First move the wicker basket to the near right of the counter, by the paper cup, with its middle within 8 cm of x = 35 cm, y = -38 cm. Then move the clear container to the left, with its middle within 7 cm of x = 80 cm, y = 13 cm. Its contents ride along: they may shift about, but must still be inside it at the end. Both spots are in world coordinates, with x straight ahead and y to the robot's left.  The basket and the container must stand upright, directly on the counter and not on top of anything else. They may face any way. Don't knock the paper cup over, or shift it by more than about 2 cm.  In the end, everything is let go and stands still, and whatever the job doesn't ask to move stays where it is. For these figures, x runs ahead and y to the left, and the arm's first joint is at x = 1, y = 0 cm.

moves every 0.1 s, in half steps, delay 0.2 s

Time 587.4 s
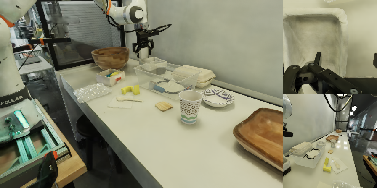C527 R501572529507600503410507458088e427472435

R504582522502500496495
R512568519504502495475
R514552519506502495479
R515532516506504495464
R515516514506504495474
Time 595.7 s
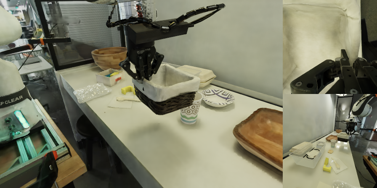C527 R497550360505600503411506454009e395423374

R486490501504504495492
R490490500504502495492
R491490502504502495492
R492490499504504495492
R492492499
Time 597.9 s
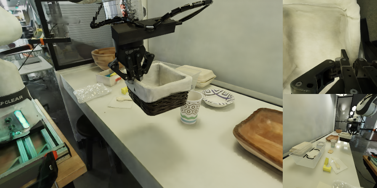C527 R493549358508600504411509455009e389422375

R500578500
R497596500
R494604499
R494594499
R497592500
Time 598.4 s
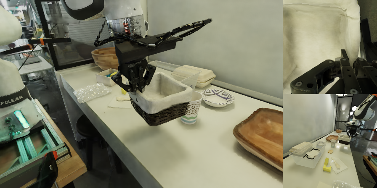C527 R494560358508600504411509456009e397424373

R498586501
R498578501
R497554502
R498544504
R501536504
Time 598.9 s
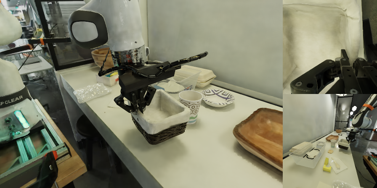C527 R493576358508600504411509456009e410428372

R504532505
R502530506
R503524508
R504520509
R504518509
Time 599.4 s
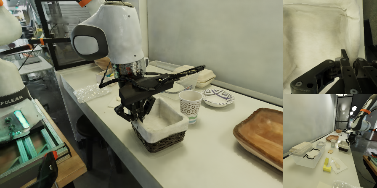C527 R492583357508600504411509456009e416430371

R504518509
R503518510
R503516510
R503514510
R503508508500498500536
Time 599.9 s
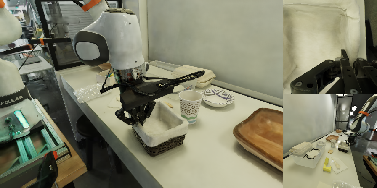C527 R493586357508600504411509456009e419432371

R503504508500498500536
R502502509501498502535
R500504510501498502525
R497504510501498502516
R496504508501498502506
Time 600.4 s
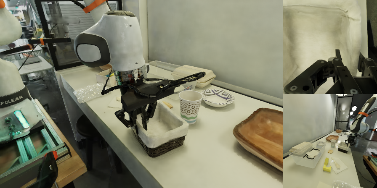C527 R493587357508600503411509456029e421432371

R496504505
R496502501
hold
R498500497
R499500496
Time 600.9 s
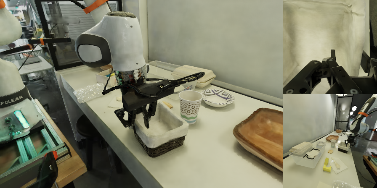C527 R493588359508600504411509455044e421433371

hold
hold
hold
hold
hold
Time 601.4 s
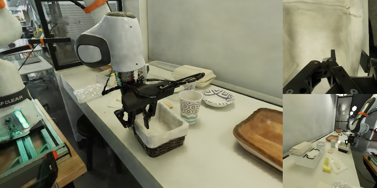C527 R493588358508600504411509455044e421433370

hold
R497482500
R496464498
R493432498
R489402496
R492372509
R492352523
R499374553502502499508
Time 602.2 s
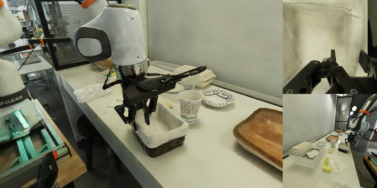C527 R494584358508600504412508453044e418431371

R508404574502498499508
R514436592503494500506
R520466600501494502506
R526482602501494502506
R531490599501496502506
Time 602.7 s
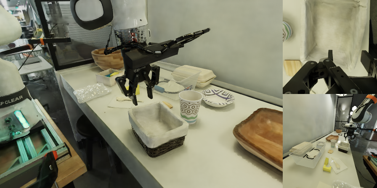C527 R497563367509599504414510450053e401425374

R534496599501496502505
R537500597502496503505
R540502597502496503500
R543504598502496503506
R543504598501494504506
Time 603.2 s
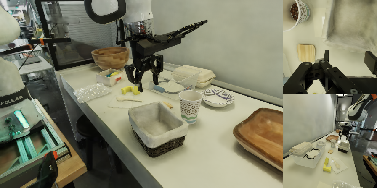C527 R503561384510599505417511445064e403425377

R541504599501494504505
R541504599500496503506
R542504601501496502506
R541504599501496502505
R541504599502496503505
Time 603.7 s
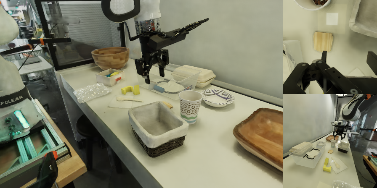C527 R510561401510599507421512440074e410428380

R541504599501496504505
R542504596500496503505
R531506572
R527506567500498503505
R524506559
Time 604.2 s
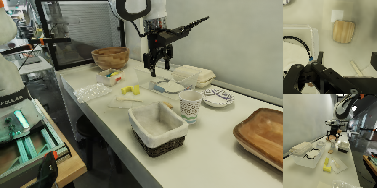C527 R517561418510599508424513436081e417431383

R522504556500500503500
R519504553
R513504545500500503500
R510504540
R508502534
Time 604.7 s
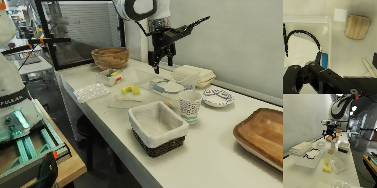C527 R522561427510599509426513434086e422434385

R507502532
R505502531498502504500
R505502531
R504504532
R503504528
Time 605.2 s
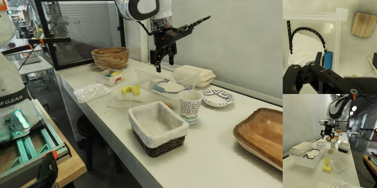C527 R524561431510599509427513433086e424435387

R501504522
R498504517
R497502512
R494502512
R494502512
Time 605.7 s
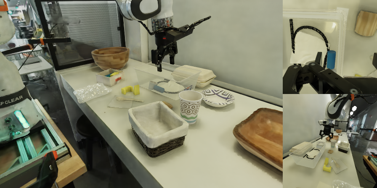C527 R525561433510599509427513433086e425436387

R496502511
R498502507
hold
R502500496
R502500493
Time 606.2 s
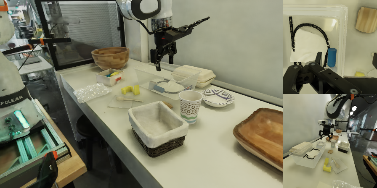C527 R524562435508599508426512434086e425436388

R502500496
hold
hold
hold
hold
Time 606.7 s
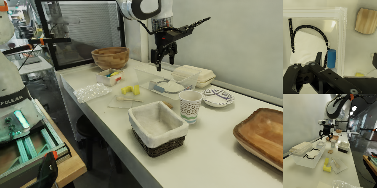C527 R524562434508599508426512434086e426437389

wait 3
R492508509
R482516519
R465532536
R450546550
R458540541
R459546543
R461550544504500495500
R464550542504502495500
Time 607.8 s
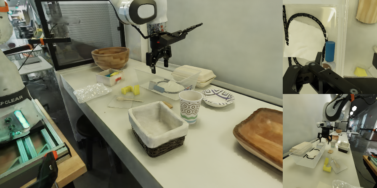C527 R518567441506600507426509433086e426438391

R467560539504502495500
R472566536504502495500
R485562524504502495476
R495556514504502495476
R504538505504502495461
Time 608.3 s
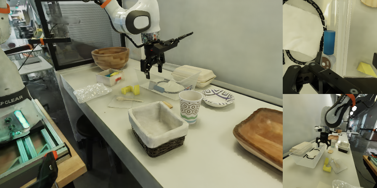C527 R512576448506600507426509433086e428440395

R507522502504502495471
R508508504504502495460
R508500507504502495460
R508498507504502495460
R508498507504502495466
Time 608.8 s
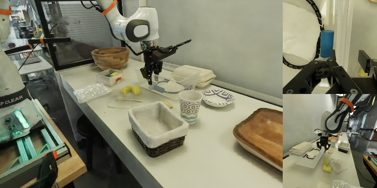C527 R511584449506600507426509433039e432443397

R505498506504502495476
R502500503502502496486
hold
hold
hold
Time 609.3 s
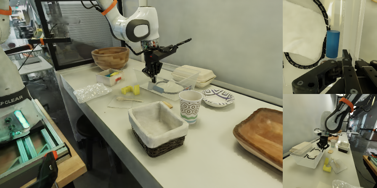C527 R512583450508599508426511433004e432443397

hold
hold
R496502498
R496502498
R496502498
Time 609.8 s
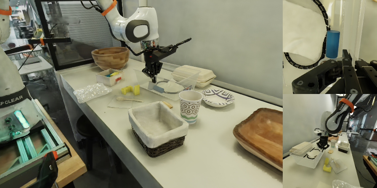C527 R512583450509599508426512434004e432443397

R494486499
R493472500
R487442502
R484412502
R481374504
R475346506
R470344507
R466354505
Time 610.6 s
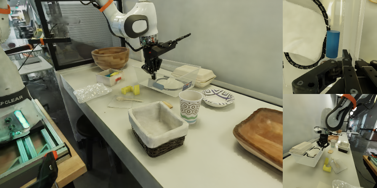C527 R512576450510599508426513433004e428440396

R470396500
R474434499
R480464497
R484478499502498506497
R487480502502498506497
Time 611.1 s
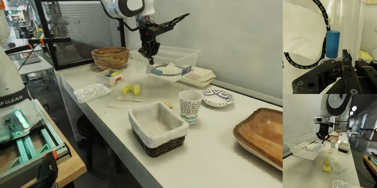C527 R509559451511599507426513434004e417433392

R491476504
R495474504
R498476501
R503482500
R504492499
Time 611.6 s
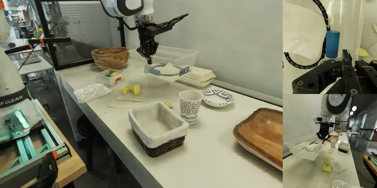C527 R507558451509599508426512434004e416432392

R504500499
R503506500
R502508503
R502508503
R502506503
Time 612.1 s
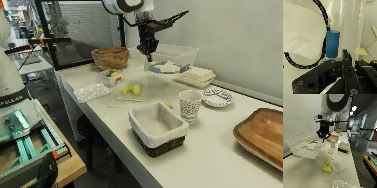C527 R507555451509599508426512433004e415431391

R502506503
R502506503
R504504502
R505502504
R505500504
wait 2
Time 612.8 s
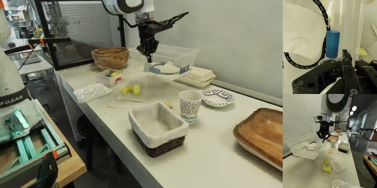C527 R507556451508599508426511433004e415431391

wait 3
R496500515
R493500530500498500497
R487500557500496500497
R483502575499494498497
R481502589499494498497
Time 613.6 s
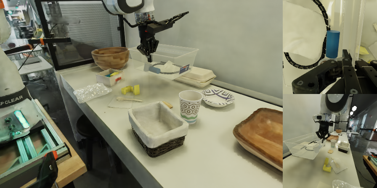C527 R507556453508599509427512433004e416432392

R482502596497494500497
R484502586497494500497
R488504584496494501497
R488504584496496501497
R487504587494496499497
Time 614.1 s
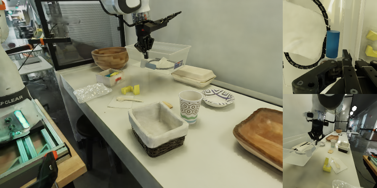C527 R503555470508599511431513429004e418434396

R486504592494494499497
R485504594494494499497
R486504595494494499497
R488510594496494498497
R489514593496494498497
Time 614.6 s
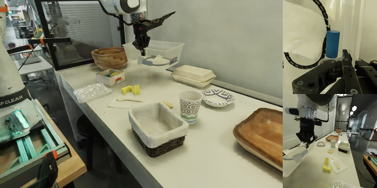C527 R499555487507599511435513425004e421438403

R491518592494494499497
R492538583494494499497
R495556576494496499497
R496570565
R501586544
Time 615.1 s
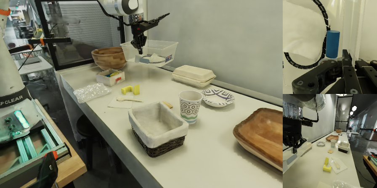C527 R495558504507599512439513422004e425444410

R506588528
R512582516
R517554510498502494497
R516544508500500493497
R515536506500500493497
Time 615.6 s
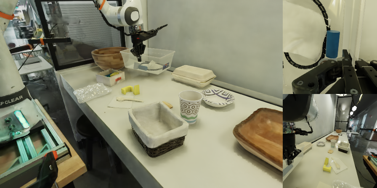C527 R493572510504599510440510421004e430453417

R512534506500500493497
R511534504500500493497
R511528504500502493497
R510524503500502493497
R510522503498500491497
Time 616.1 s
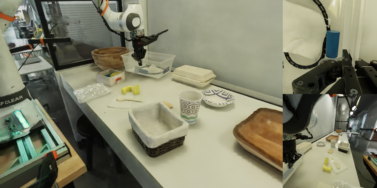C527 R494578511504599510440510421004e432457419

R510522503498500491497
R508522504498500491497
R508520504500502493497
R508518504500502493497
R510512503500502493540
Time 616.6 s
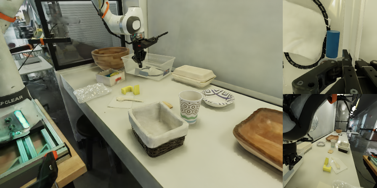C527 R494582511504599510440511421004e433458420

R510510503498502494540
R508510501498502494539
R504514499498502494529
R502516496496502495520
R500516497496500495511
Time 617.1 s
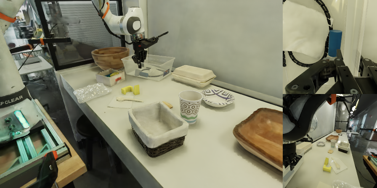C527 R495582512505599511440512421029e433459420

R500512497
R500506497
hold
hold
hold
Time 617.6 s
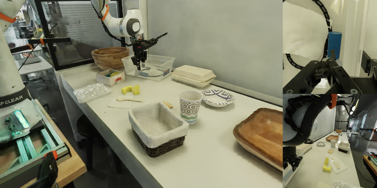C527 R495584512507599510440512421045e433460421

hold
hold
hold
hold
hold
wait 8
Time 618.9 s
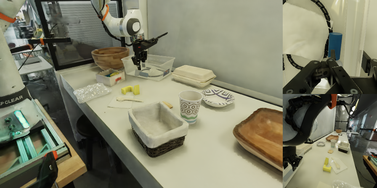C527 R495584512507599510440512421045e433460421

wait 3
R496482498
R496464495
R492432493500500500511
R488406487498500501511
R481382467498500504519
R475366446498500504510
R468364424499500506519
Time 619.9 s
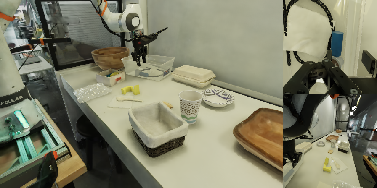C527 R496575511509599510440514421056e430454418

R465366406498500507510
R460376400498500507517
R460386403498498507509
R462404416499498506512
R466420431499496506505
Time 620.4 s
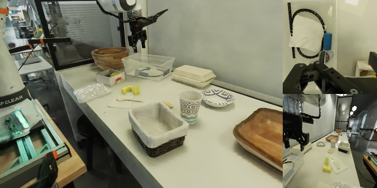C527 R495553501509599510439514422076e422441408

R471450457
R476474478
R481492494502498506500
R487500502502498506500
R492500506502498506500
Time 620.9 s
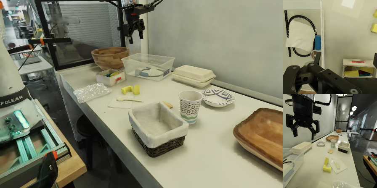C527 R491539488510599509439513422088e411431399

R494496509502498506500
R497494510
R499496508
R502496506
R504496505
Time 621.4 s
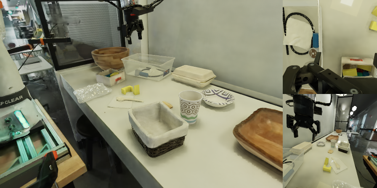C527 R489539488508599510440512421088e410431399

R504498505
R502502503
R502504503
R502506503
R502506503
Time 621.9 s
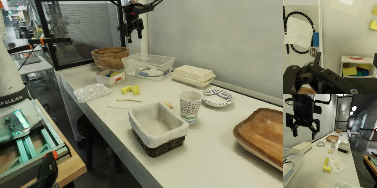C527 R489538488507599510440512421088e410431399

R502504503
hold
hold
hold
hold
hold
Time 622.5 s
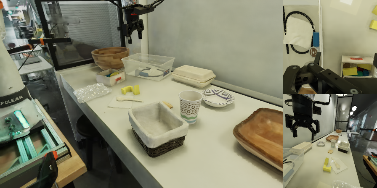C527 R489539489506599510440511421088e411431399

hold
hold
hold
hold
hold
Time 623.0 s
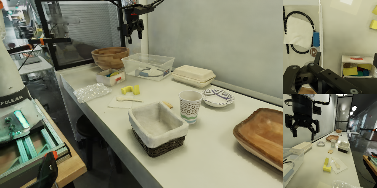C527 R489539489506599510440512421088e411431399

hold
hold
hold
hold
hold
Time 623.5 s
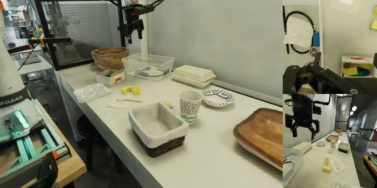C527 R489539489506599510440512421088e411431399

done
